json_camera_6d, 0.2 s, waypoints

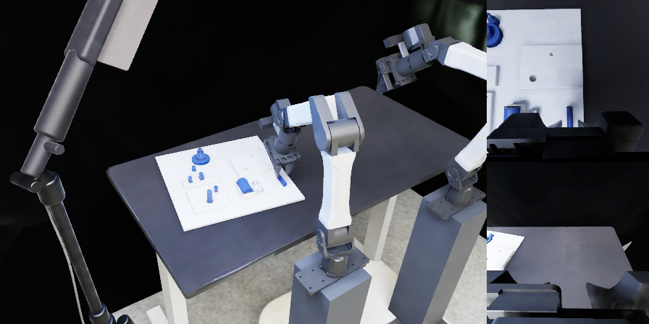R 472 -238 1446, -41 15 90, 84 -32 44, 74. L 124 37 1389, -14 52 84, 93 -23 29, 33. Camera 886, 0 -81 -58
{"right": {"position": [0.472, -0.238, 1.446], "rotation": [-0.351, -0.936, -0.009, 0.841, -0.319, 0.436], "gripper": 0.074}, "left": {"position": [0.124, 0.037, 1.389], "rotation": [-0.346, -0.824, 0.449, 0.928, -0.231, 0.291], "gripper": 0.033}}

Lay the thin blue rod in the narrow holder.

{"right": {"position": [0.472, -0.238, 1.446], "rotation": [-0.351, -0.936, -0.008, 0.841, -0.319, 0.436], "gripper": 0.074}, "left": {"position": [0.125, 0.039, 1.388], "rotation": [-0.351, -0.821, 0.450, 0.924, -0.227, 0.308], "gripper": 0.033}}
